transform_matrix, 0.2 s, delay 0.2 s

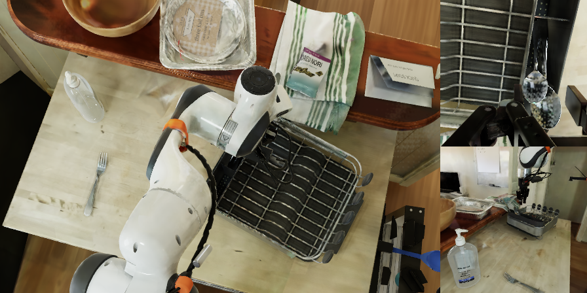R 631 -78 240, -3 1 -100, 17 98 0, 43. Camera 221 -96 1518, 28 6 -96, 22 -98 0
matrix: -0.984 0.173 -0.028 0.631 0.173 0.985 0.006 -0.078 0.029 0.001 -1.000 0.240; gripper: 0.043

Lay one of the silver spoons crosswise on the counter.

matrix: -0.986 0.164 0.006 0.643 0.165 0.986 0.015 -0.080 -0.004 0.016 -1.000 0.235; gripper: 0.044
